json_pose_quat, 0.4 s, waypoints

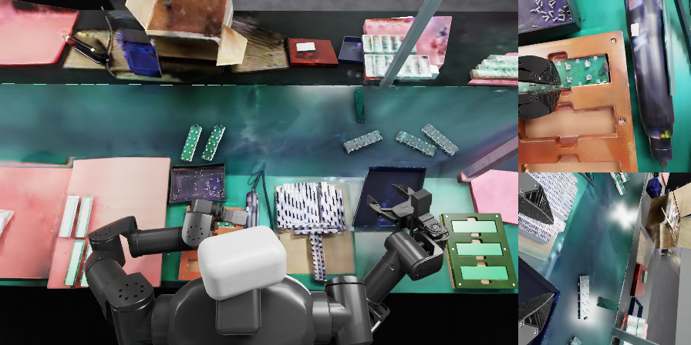R 381 -446 237, 77 31 -56, 37 -93 -1, 92. L 307 133 65, 0 2 -100, -98 18 0, 3. Camera 38 -44 1337, 35 0 -94, -2 -100 -1
{"right": {"position": [0.381, -0.446, 0.237], "rotation": [0.094, -0.868, -0.164, -0.459], "gripper": 0.092}, "left": {"position": [0.307, 0.133, 0.065], "rotation": [0.006, -0.641, 0.768, 0.005], "gripper": 0.003}}

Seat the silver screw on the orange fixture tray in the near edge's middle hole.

{"left": {"position": [0.309, 0.132, 0.066], "rotation": [0.006, -0.641, 0.767, 0.003], "gripper": 0.000}}
